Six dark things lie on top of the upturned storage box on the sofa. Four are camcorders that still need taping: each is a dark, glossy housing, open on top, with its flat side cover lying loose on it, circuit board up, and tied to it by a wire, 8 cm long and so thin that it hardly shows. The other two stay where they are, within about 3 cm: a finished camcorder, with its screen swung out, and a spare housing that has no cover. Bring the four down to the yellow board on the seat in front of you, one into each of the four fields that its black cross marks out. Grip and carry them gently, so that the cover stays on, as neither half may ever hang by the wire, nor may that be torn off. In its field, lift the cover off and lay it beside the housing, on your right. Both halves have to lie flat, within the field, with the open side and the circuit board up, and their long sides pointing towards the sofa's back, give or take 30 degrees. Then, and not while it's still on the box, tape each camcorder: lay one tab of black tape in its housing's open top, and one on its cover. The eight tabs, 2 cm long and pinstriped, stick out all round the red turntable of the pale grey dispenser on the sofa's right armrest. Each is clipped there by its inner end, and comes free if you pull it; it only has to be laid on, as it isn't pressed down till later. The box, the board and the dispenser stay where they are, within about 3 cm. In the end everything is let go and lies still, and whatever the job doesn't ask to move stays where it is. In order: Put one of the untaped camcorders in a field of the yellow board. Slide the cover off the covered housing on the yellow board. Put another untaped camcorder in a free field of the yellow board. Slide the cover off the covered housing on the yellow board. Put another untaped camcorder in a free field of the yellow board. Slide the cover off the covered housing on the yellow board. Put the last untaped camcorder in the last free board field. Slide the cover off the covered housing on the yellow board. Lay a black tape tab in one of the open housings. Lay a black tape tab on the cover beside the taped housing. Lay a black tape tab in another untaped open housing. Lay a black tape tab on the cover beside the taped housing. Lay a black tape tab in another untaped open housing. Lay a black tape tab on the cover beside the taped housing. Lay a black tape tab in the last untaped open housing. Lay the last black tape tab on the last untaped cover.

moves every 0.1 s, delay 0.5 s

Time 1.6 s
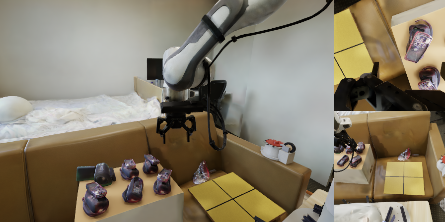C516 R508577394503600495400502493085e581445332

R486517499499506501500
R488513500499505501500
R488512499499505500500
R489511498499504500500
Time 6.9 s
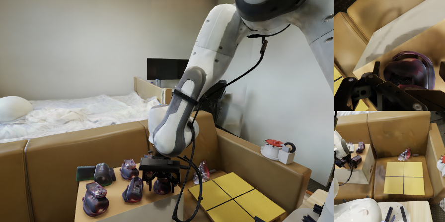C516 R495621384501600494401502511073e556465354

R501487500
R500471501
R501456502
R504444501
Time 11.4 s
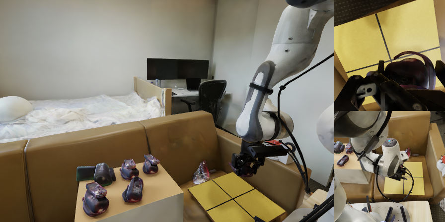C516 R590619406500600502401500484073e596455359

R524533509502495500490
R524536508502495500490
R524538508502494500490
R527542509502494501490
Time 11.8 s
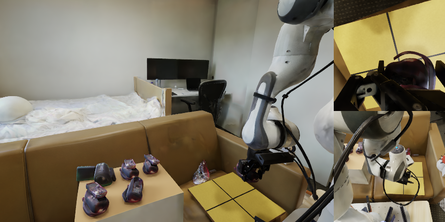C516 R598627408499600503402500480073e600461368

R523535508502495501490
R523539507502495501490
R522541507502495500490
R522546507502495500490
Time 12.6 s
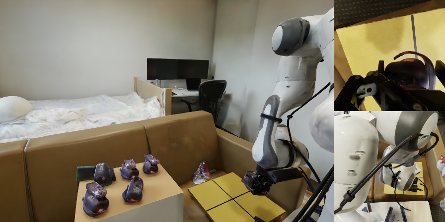C516 R611647409498600505403499474073e610480383

R506531506502496500490
R506527505501497500490
R505523505501497500490
R505520505501497500490
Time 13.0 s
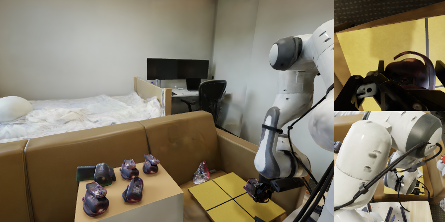C516 R614658409498600505404499472073e613491388

R505518505502498500490
R505515504
R504513503
R504512503
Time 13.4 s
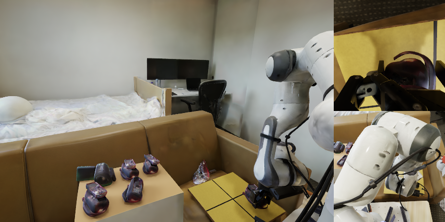C516 R615666410498600505404499471073e613499391

R504512503
R505512503
R504509503
R504506503
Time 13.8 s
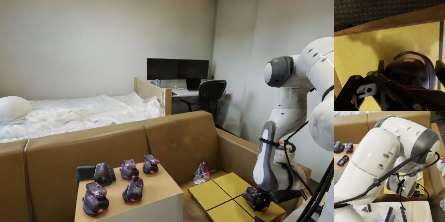C516 R615670410498600505405499470073e613504393

R504504503
R504502503
R504502503
R504501502
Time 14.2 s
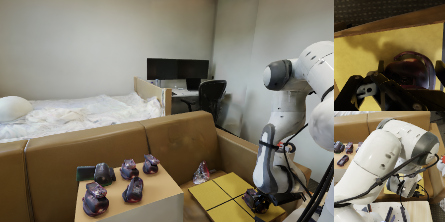C516 R615673410498600506405499470073e613506393

R504501501
R502501500
hold
hold
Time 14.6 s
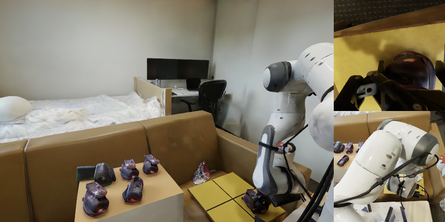C516 R615674411498600506405500470073e614507393

hold
hold
hold
R499499500500500500514
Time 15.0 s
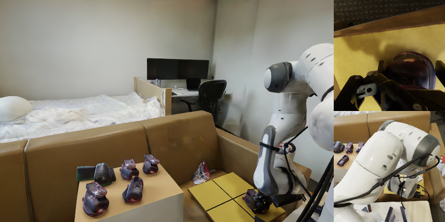C516 R616674411498600507405500469073e614508393

R499499500500500500513
R500499500500500500513
R500499499499500500507
hold
hold
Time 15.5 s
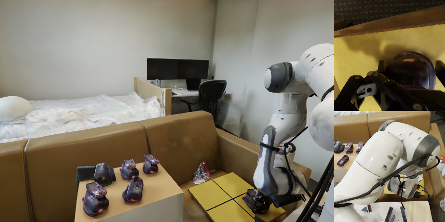C516 R616674411498600507405500469073e614508393

R501491497
R501483496
R503465493
R504448489
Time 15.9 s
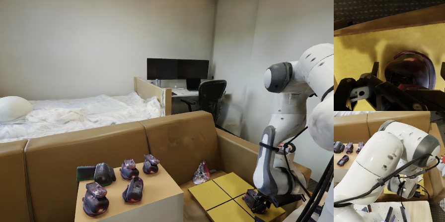C516 R616674411498600507405500469086e614506393

R503444495496502503500
R502445501494503505500
R499459515491505508500
R498472526490506510500
R498483531491506510500
R500492524493504507500
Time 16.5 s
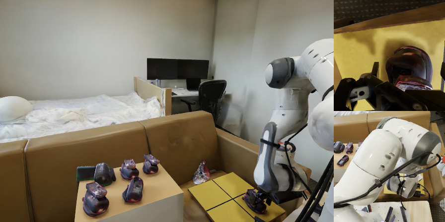C516 R616666411497600508405500470086e616501391

R499501520494503505500
R496507515494502504500
R494511515494502504500
R494513515495503504500
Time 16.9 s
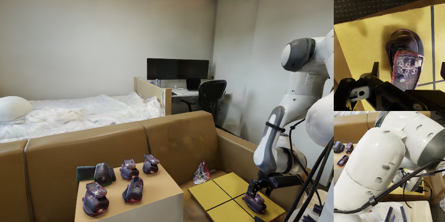C516 R615657418489599500403489476086e624491385

R497512510496503503500
R498514505497503502500
R498514500497502501500
R497515498497502501500
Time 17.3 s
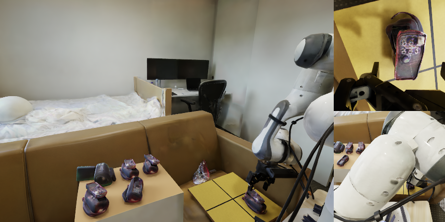C516 R614656424484599496404483479086e631490382

R497515498497501501500
R498514499497501501500
R498513499
R499510499
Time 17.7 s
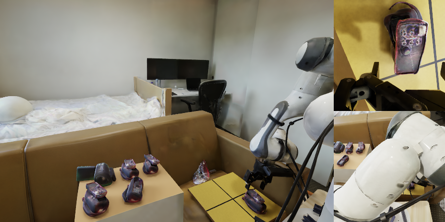C516 R614658427481598495404481481086e633494383

R499508499
R500505499
R500504499
R500504498
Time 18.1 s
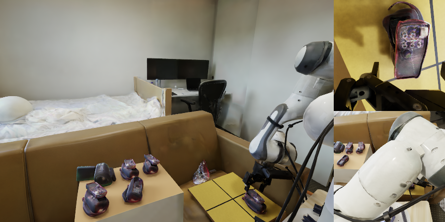C516 R613661427481598494404480482086e633496384

R500504498
R500503498
R500503499
hold
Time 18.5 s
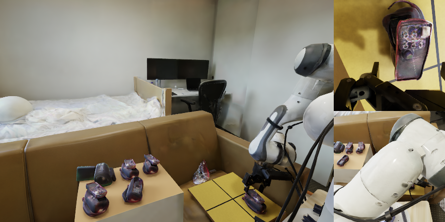C516 R613662427480598494404480482086e633497384

hold
hold
hold
hold
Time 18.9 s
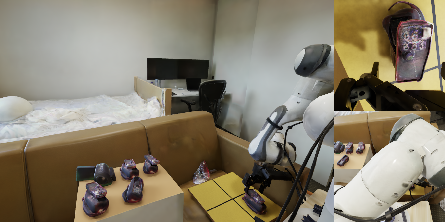C516 R613663427480598492404479482086e634498384

R500499500500501499460
R500499500500500499460
R500499500500500499460
R500499500500500499460
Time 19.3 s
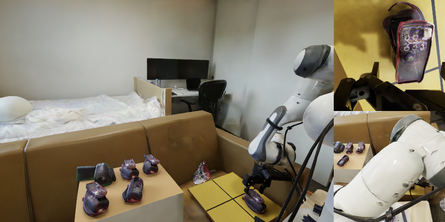C516 R613663427480598492404479482086e634498384

R500499500500500499460
R500499500501499499460
R501499500501499499460
R501499500501499500460
